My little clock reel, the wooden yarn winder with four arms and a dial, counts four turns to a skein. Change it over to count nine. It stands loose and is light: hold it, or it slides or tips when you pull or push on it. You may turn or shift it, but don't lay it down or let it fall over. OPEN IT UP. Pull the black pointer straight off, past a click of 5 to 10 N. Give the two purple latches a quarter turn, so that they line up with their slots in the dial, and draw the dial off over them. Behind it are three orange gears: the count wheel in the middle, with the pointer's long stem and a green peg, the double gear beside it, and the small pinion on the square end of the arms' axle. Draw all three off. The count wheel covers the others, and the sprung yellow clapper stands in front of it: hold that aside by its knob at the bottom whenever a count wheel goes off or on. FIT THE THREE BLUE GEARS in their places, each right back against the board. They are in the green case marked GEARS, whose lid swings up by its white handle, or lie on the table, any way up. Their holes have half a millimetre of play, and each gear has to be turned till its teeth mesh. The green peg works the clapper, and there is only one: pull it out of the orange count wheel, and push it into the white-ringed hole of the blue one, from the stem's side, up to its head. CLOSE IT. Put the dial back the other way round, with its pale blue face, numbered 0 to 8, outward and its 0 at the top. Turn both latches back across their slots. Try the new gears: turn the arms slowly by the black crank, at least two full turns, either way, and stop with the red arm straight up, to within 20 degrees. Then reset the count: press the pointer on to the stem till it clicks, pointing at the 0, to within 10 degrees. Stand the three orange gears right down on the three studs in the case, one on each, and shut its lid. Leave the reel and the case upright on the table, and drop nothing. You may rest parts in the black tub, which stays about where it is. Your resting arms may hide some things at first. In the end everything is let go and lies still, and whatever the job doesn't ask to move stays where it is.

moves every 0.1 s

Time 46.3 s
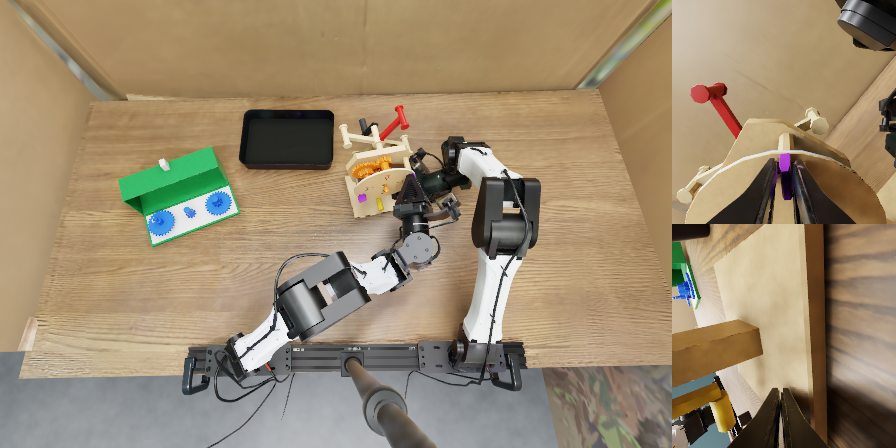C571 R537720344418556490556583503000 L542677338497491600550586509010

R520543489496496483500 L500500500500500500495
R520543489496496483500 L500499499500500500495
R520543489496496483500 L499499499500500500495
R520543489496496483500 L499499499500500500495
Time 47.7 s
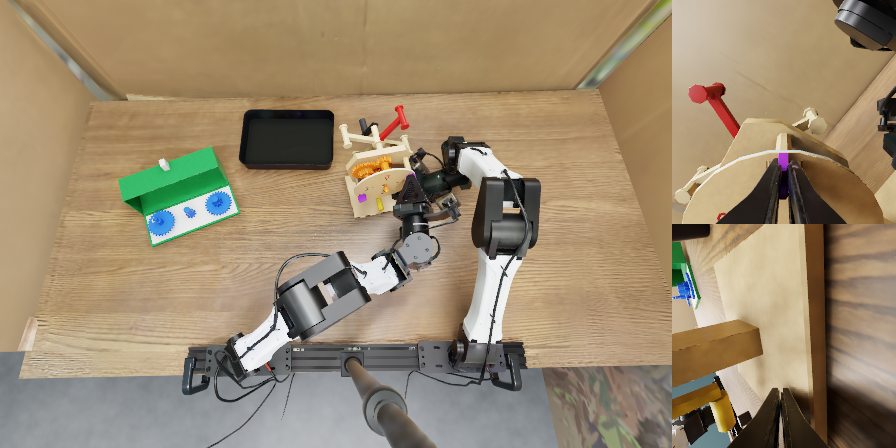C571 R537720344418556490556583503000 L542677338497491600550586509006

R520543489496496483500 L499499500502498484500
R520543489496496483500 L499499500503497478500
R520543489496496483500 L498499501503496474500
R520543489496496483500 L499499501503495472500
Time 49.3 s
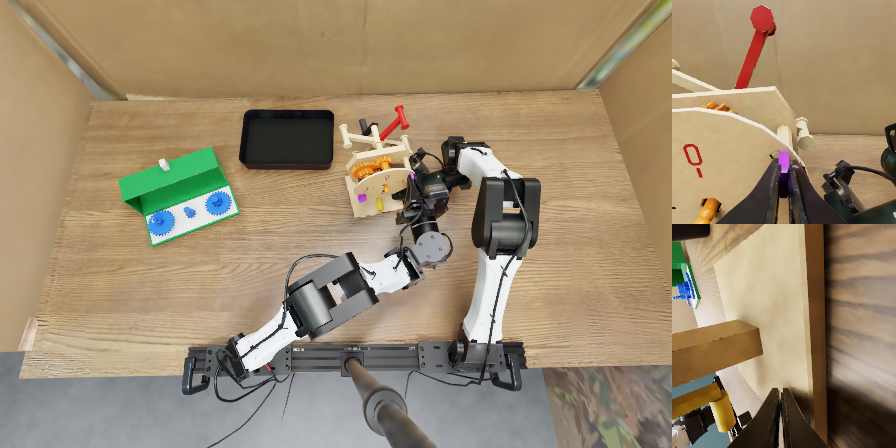C571 R537720344418556490556583503000 L542677338482494598598504518007

R520543489496496483500 L498499501503498468500
R520543489496496483500 L499499501503499469500
R520543489496496483500 L499499501503499469500
R520543489496496483500 L499499500503499469500
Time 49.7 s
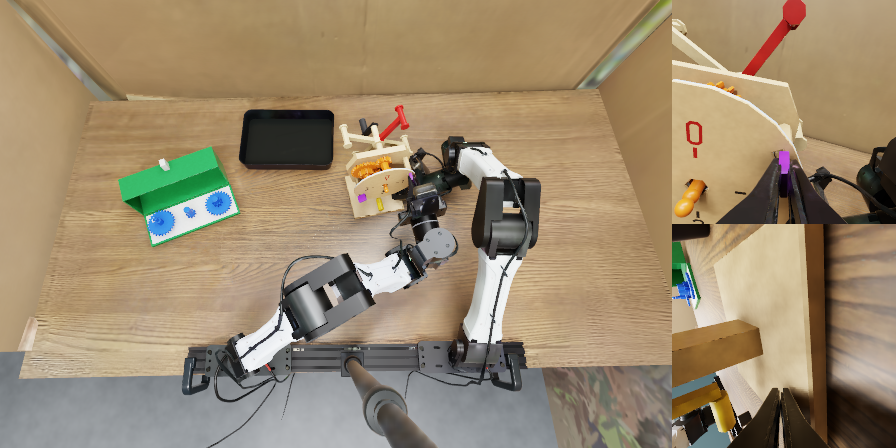C571 R537720344418556490556583503000 L542677338481498598596477518007

R520543489496496483500 L499499500503500469500
R520543489496496483500 L499499500504500469500
R520543489496496483500 L500499501504499469500
R520543489496496483500 L500500501503499478500
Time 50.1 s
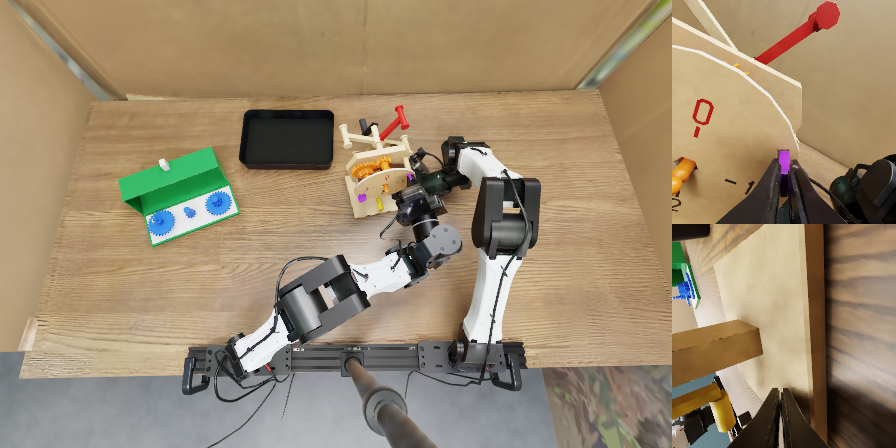C571 R537720344418556490556583503000 L542677338481501598586451517007

R520543489496496483500 L500499501503499485500
R520543489496496483500 L500499501501499493500
R520543489496496483500 L500500501501499494500
R520543489496496483500 L500499501501499494500
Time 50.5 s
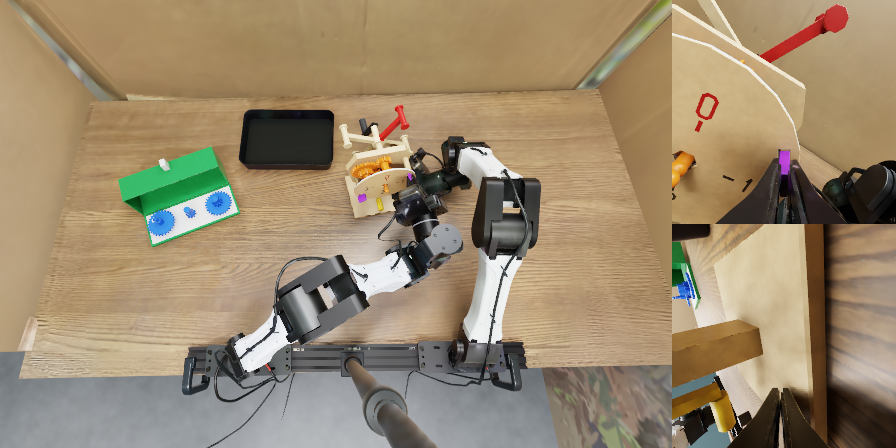C571 R537720344418556490556583503000 L542677338481501598583447517007

R520543489496496483500 L500499501501499495500
R520543489496496483500 L500500501501499495500
R520543489496496483500 L500500501501499495500
R520543489496496483500 L500500501500499499523
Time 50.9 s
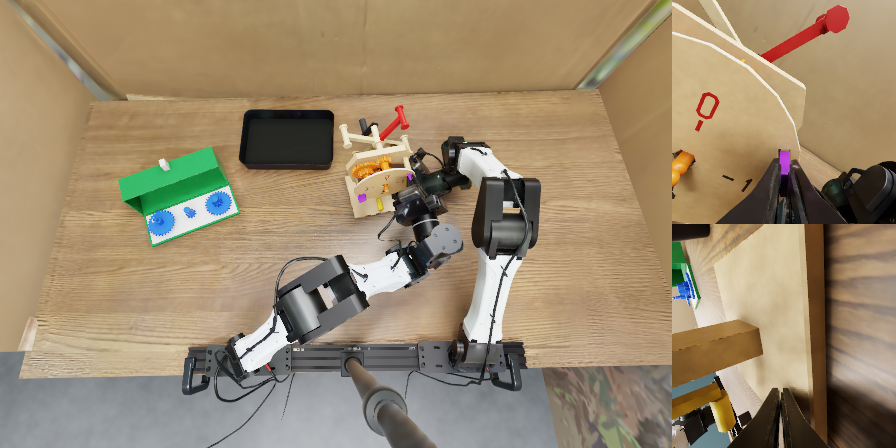C571 R537720344418556490556583503000 L542677338481501598583447517007

R520543489496496483500 L500499501499499504523
R520543489496496483500 L500499501499499506513
R520543489496496483500 L500498501499499506500
R520543489496496483500 L502498493499499506500
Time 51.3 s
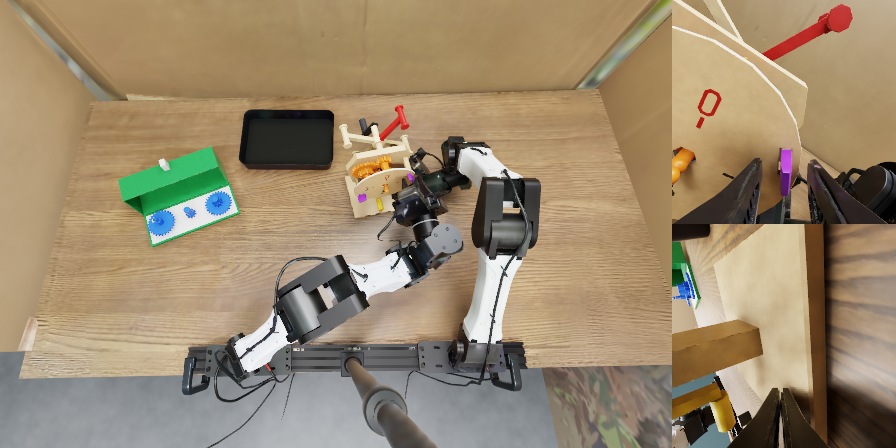C571 R537720344418556490556583503000 L542677338481502598582445516029

R520543489496496483500 L503498486499499505500
R520543489496496483500 L503500479499499508500
R520543489496496483500 L502501472498499510500
R520543489496496483500 L496506472496499518500
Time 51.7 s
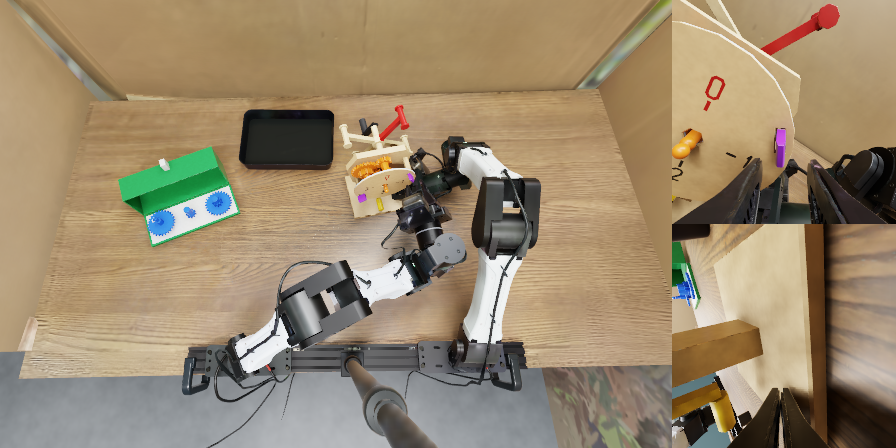C571 R537720344418556490556583503000 L545678333483501598584447516029

R520543489496496483500 L490507475495498524500
R520543489496496483500 L486503480495498527500
R520543489496496483500 L484501482494498530500
R520543489496496483500 L484500485494498531500
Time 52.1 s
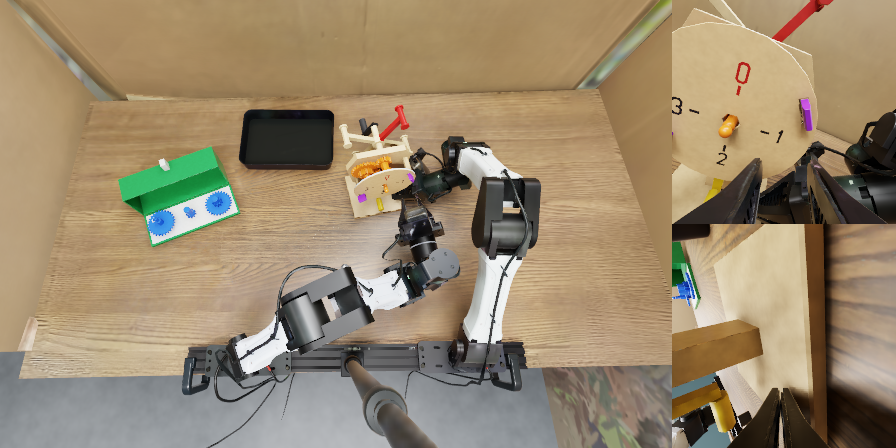C571 R537720344418556490556583503000 L541683327482502598593468518029

R520543489496496483500 L484500486494498531500
R520543489496496483500 L484501488494499533500
R520543489496496483500 L483501489494499533500
R520543489496496483500 L483501490494499533500
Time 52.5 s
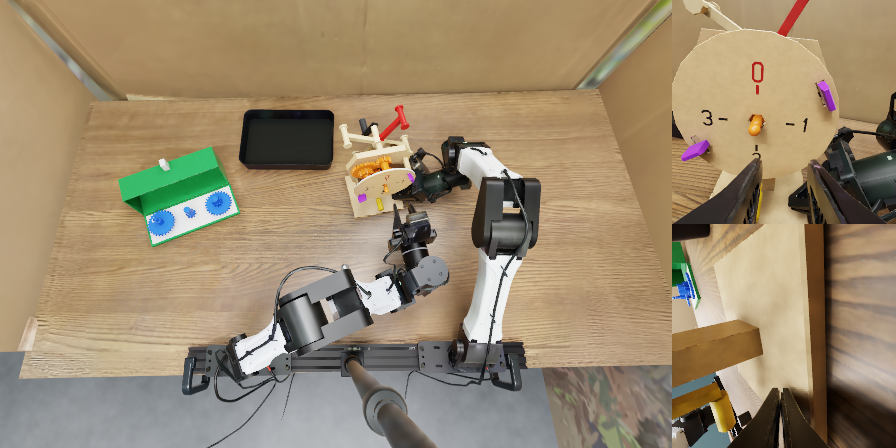C571 R537720344418556490556583503000 L537686325481501598598494519029

R520543489496496483500 L483501491493499533500
R520543489496496483500 L483501492493499534500
R520543489496496483500 L483500493494499532500
R520543489496496483500 L482501494494499532500
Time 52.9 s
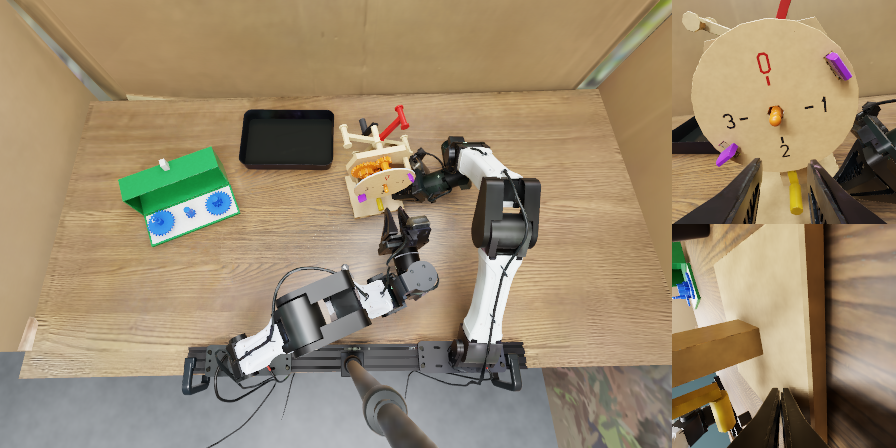C571 R537720344418556490556583503000 L533688323481502598597518518029

R520543489496496483500 L482502495493499533500
R520543489496496483500 L481501497494499533500
R520543489496496483500 L481499498494500532500
R520543489496496483500 L480500500493499533500
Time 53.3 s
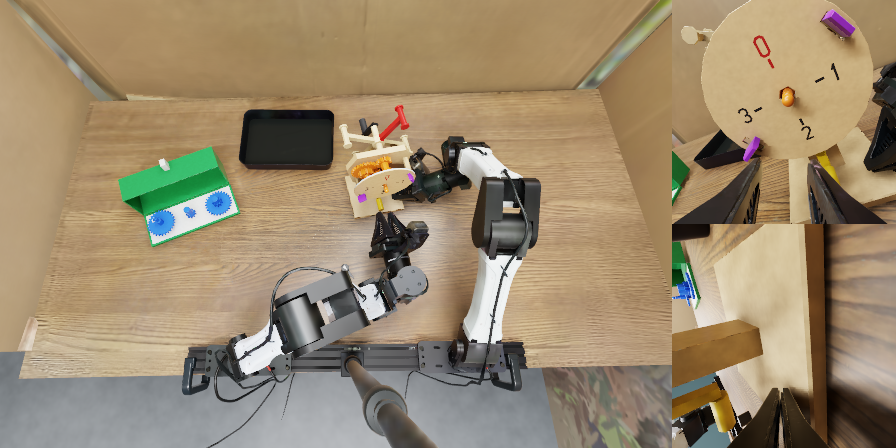C571 R537720344418556490556583503000 L528690321480501598588545517029

R520543489496496483500 L479501503493499533500
R520543489496496483500 L480499506494500532500
R520543489496496483500 L480499507494501532500
R520543489496496483500 L482499509494501530500
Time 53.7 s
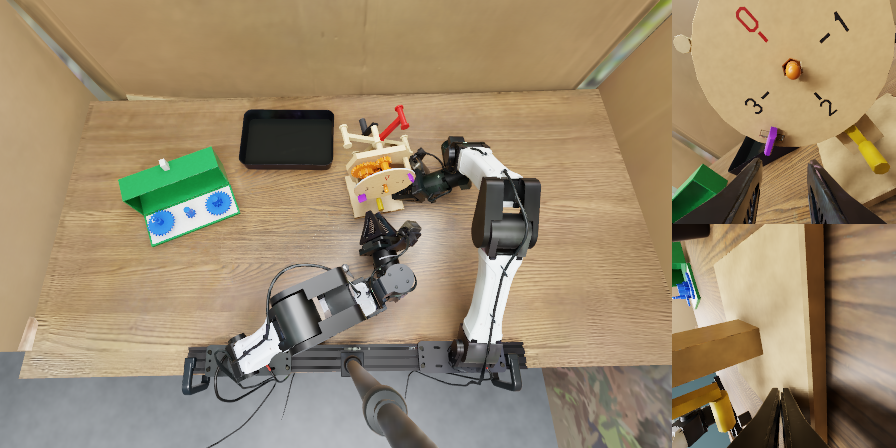C571 R537720344418556490556583503000 L521693323478502598568572514029

R520543489496496483500 L484498511495501528500
R520543489496496483500 L488496513496501521500
R520543489496496483500 L490496514497502517500
R520543489496496483500 L493497510498502512500
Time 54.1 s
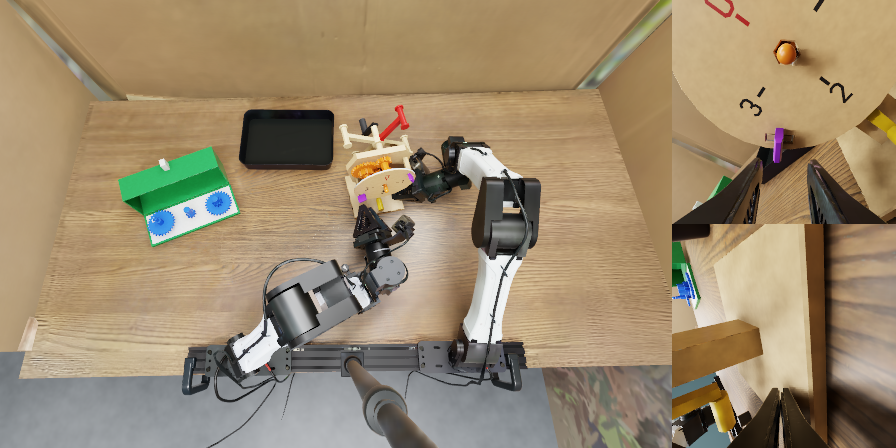C571 R537720344418556490556583503000 L517694327478502597555582511029

R520543489496496483500 L495496509499502509500
R520543489496496483500 L497496509499502507500
R520543489496496483500 L497497509499501506500
R520543489496496483500 L497497510499501505500
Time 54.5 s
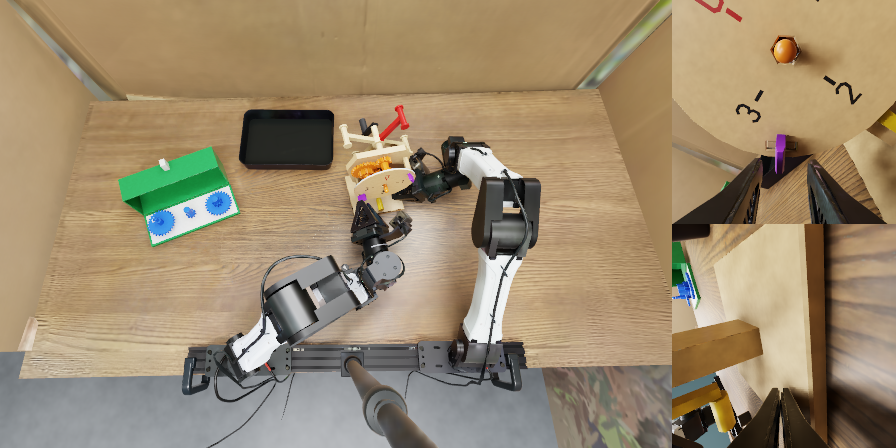C571 R537720344418556490556583503000 L516694329478501598553584510029

R520543489496496483500 L498496510499501505500
R520543489496496483500 L499496511500501504500
R520543489496496483500 L500494509500501503500
R520543489496496483500 L501494507500501503495
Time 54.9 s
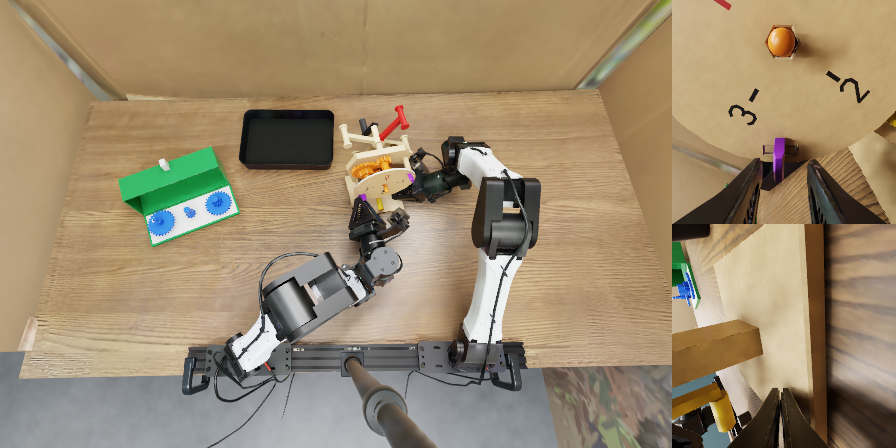C571 R537720344418556490556583503000 L514694331478502598552585510028

R520543489496496483500 L502494505500501503495
R520543489496496483500 L503494504500501502492
R520543489496496483500 L502494504501501502492
R520543489496496483500 L502493504501501502492
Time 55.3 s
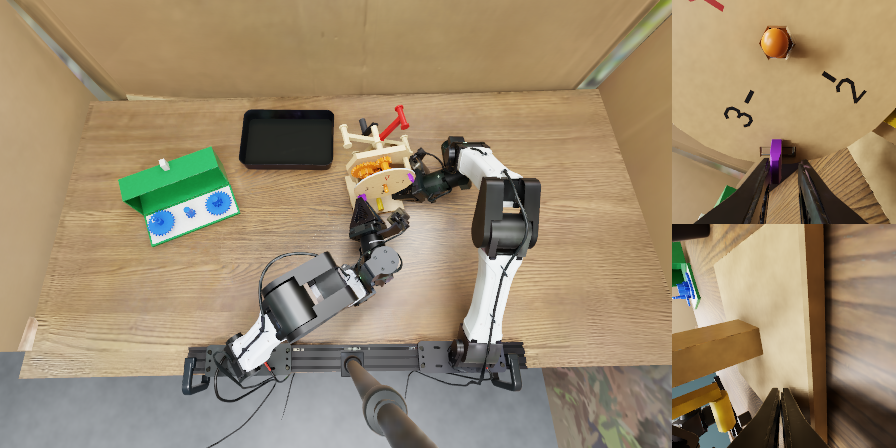C571 R537720344418556490556583503000 L515694332479502598551586509017

R520543489496496483500 L502493504501500502492
R520543489496496483500 L501496502500500502493
R520543489496496483500 L501497501500500501495
R520543489496496483500 L500498500500500500495
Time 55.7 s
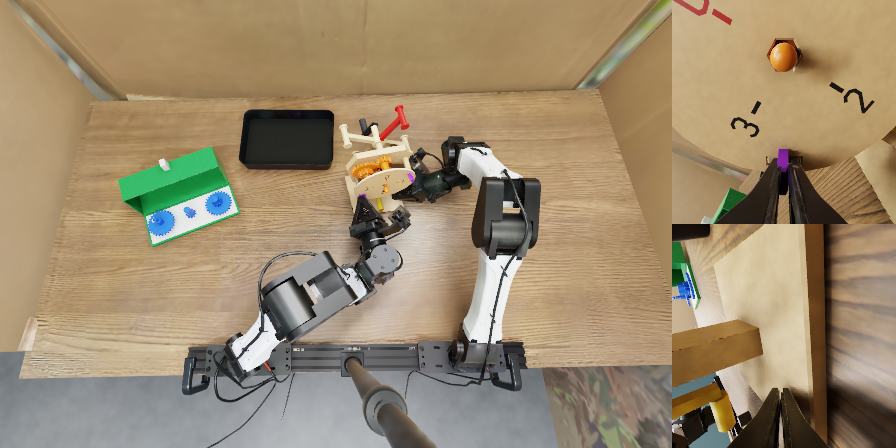C571 R537720344418556490556583503000 L515693332479501598550586510007

R520543489496496483500 L500499500500500500495
R520543489496496483500 L500499500500500500495
R520543489496496483500 L500499500500500500495
R520543489496496483500 L500499500500500500506
R520543489496496483500
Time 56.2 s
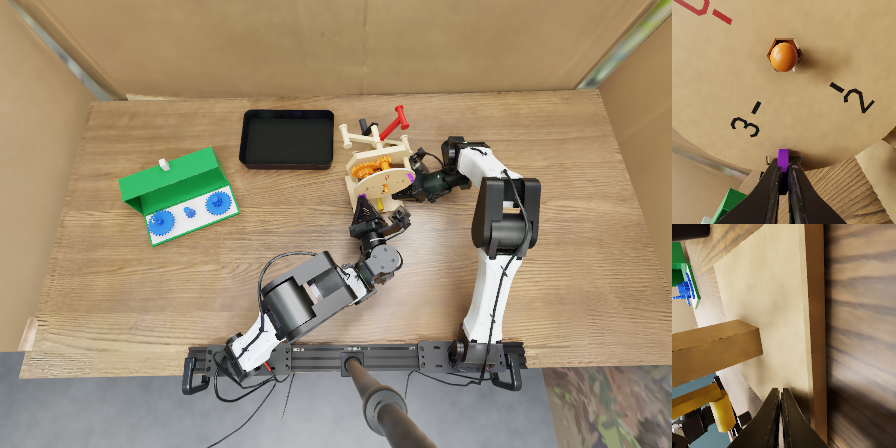C571 R537720344418556490556583503000 L515693332479501598550586510007

R520543489496496483500
R520543489496496483500
R520543489496496483500
R520543489496496483500
R520543489496496483500
R520543489496496483500
R520543489496496483500
R520543489496496483500
R520543489496496483500
R520543489496496483500 L500499500503500484500
R520543489496496483500 L500499500507500468500
R520543489496496483500 L500499500511500448500
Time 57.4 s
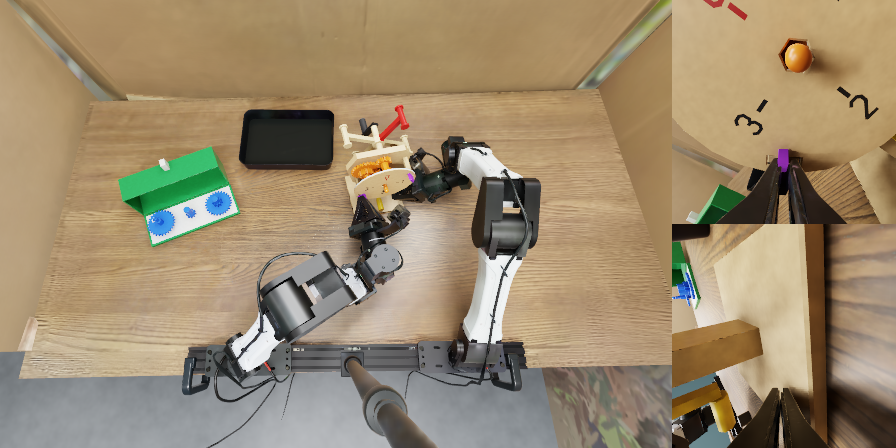C571 R537720344418556490556583503000 L515693332479502598562578512007

R520543489496496483500 L500499500514500435500
R520543489496496483500 L500499500516500426500
R520543489496496483500 L500499500517500422500
R520543489496496483500 L500499500517500421500
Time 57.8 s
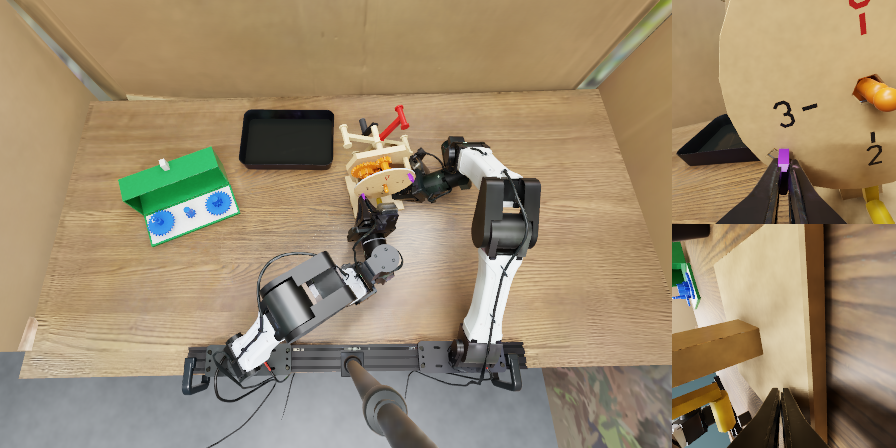C571 R537720344418556490556583503000 L515693332480502598593531519007

R520543489496496483500 L500499500517500422500
R520543489496496483500 L500499500515500431500
R520543489496496483500 L500499500513500440500
R520543489496496483500 L500499500509500459500
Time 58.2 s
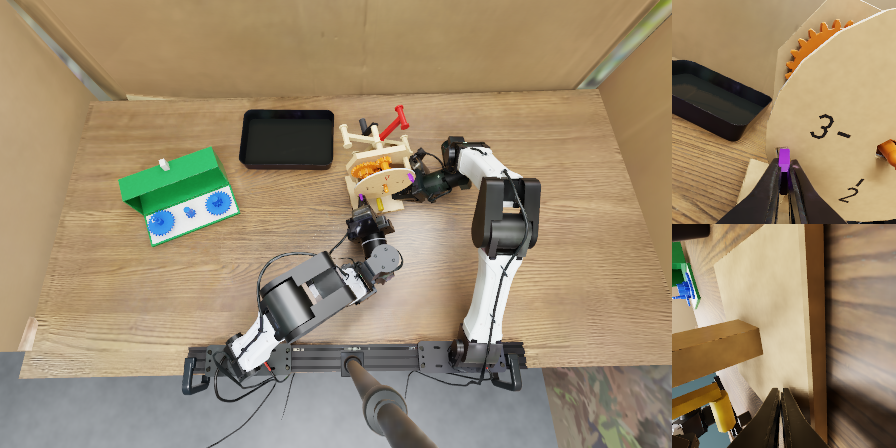C571 R537720344418556490556583503000 L516693332480502598589459519007

R520543489496496483500 L500499500506500474500
R520543489496496483500 L500499500503500486500
R520543489496496483500 L500499500502500492500
R520543489496496483500 L500499500502500494500
